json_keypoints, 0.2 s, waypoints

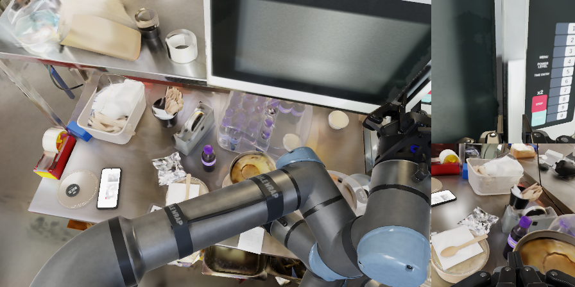R 343 -23 250, 55 65 -52, 82 -52 23, 3. L 439 -297 594, 95 -27 -17, -28 -96 0, 21. Camera 77 -6 1040, 45 8 -89, 17 -99 0
{"right": {"points": [276.3, -100.7, 312.7, 333.3, -17.2, 247.2, 352.1, -29.0, 252.5]}, "left": {"points": [325.8, -264.1, 615.0, 433.6, -316.7, 594.1, 445.0, -277.4, 594.1]}}

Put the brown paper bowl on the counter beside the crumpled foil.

{"right": {"points": [276.4, -100.6, 312.6, 334.6, -17.8, 247.3, 351.1, -28.2, 251.9]}, "left": {"points": [331.8, -264.2, 613.1, 442.9, -305.7, 592.1, 448.4, -286.2, 592.1]}}
